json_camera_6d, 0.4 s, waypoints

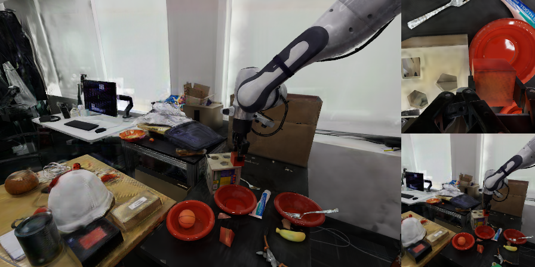R 157 94 730, -2 93 37, 12 37 -92, 47. Camera 564, 1 -93 -36
{"arm": {"position": [0.157, 0.094, 0.730], "rotation": [0.993, -0.022, 0.117, 0.117, 0.366, -0.923], "gripper": 0.047}}

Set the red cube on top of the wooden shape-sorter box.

{"arm": {"position": [0.158, 0.079, 0.770], "rotation": [0.983, -0.055, 0.177, 0.185, 0.355, -0.916], "gripper": 0.007}}
